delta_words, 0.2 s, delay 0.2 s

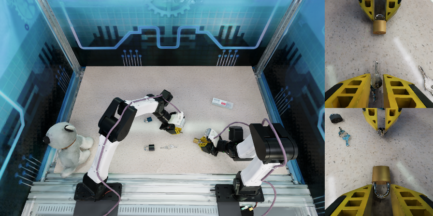R 190 926 402, -79 48 38, 44 1 90, 20. L 76 909 461, 65 69 -33, -43 -2 -90, 14. Camera 938, -1 83 55, 100 1 0

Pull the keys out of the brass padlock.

R right 0 tipaway 0 close 20 L right 11 down 13 near 8 tipleft 1 close 4
